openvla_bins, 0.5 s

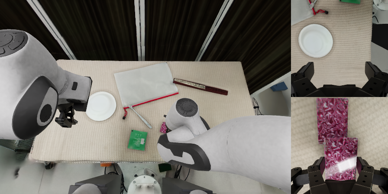R 121 162 798, -3 40 92, -36 85 -38, 54. L -235 41 543, -5 38 92, -6 92 -39, 85. Camera 835, 3 -39 -92

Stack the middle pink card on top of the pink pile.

160 132 129 128 128 128 153 128 128 128 128 128 128 255
